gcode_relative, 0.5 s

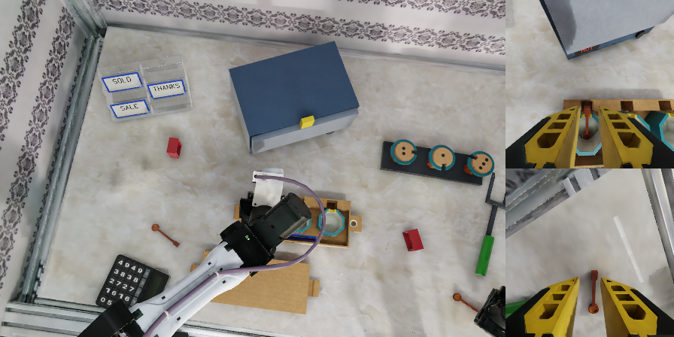R 160 -436 28, -7 -16 -98, -87 49 -2, 26. L 342 70 87, 61 -3 -80, 2 -100 5, 21. Camera 188 83 946, 24 3 -97, 13 -99 0

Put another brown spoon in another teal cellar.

T1 G91 G1 X-3.4 Y1.1 Z-6.0 A0.4 B0.7 C0.0 S25.9
T2 G91 G1 X0.4 Y-0.4 Z0.0 A-0.1 B0.0 C0.0 S21.8
